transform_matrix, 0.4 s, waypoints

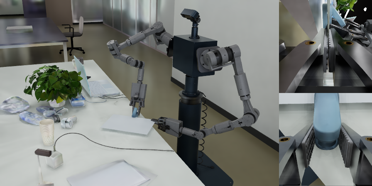R 329 -57 29, 23 28 -93, 78 -63 0, 27. L 256 73 16, 53 -85 0, 0 0 100, 1. Camera 940 1676 840, -32 -88 -34, -94 34 0
right matrix: 0.585 0.778 0.231 0.329 0.725 -0.629 0.281 -0.057 0.364 0.003 -0.932 0.029; gripper: 0.027
left matrix: 0.846 -0.002 0.533 0.256 0.533 0.000 -0.846 0.073 0.002 1.000 0.001 0.016; gripper: 0.001

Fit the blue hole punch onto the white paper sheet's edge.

right matrix: 0.583 0.779 0.231 0.332 0.727 -0.627 0.281 -0.053 0.363 0.004 -0.932 0.029; gripper: 0.016
left gripper: 0.000
